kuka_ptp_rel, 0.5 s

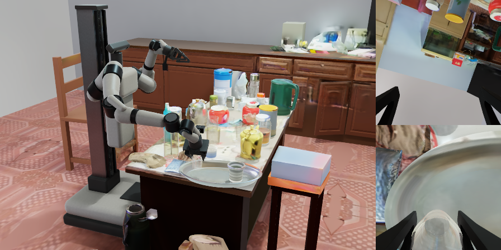R joints -45 49 -28 -71 1 -6 -90, 530 -289 86, -4 45 -89, 99 10 1, 46. L joints 34 66 126 -141 19 -49 -78, 274 255 404, 93 1 -36, -13 94 -31, 89. Camera 1005 -1714 786, -32 88 -34, 94 34 0

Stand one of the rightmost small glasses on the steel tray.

R: PTP_REL {A1 0.25, A2 -0.23, A3 0.05, A4 0.62, A5 -0.20, A6 -0.73, A7 0.26}
R: GRIP(39.3)
L: GRIP(88.9)
